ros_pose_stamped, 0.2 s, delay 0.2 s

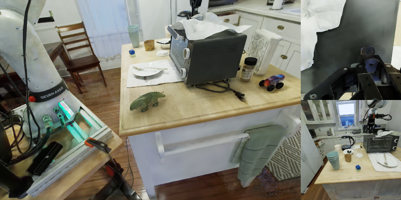R 729 -189 255, 2 -1 -100, 64 77 1, 21. Camera -43 -640 396, 51 59 -62, 69 -71 -11
pose: {position: {x: 0.7291, y: -0.1886, z: 0.2547}, orientation: {x: 0.342, y: 0.939, z: 0.000, w: 0.009}}
gripper: {position: 0.0214}

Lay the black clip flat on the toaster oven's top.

pose: {position: {x: 0.7356, y: -0.2024, z: 0.2375}, orientation: {x: 0.341, y: 0.940, z: -0.001, w: 0.000}}
gripper: {position: 0.0000}
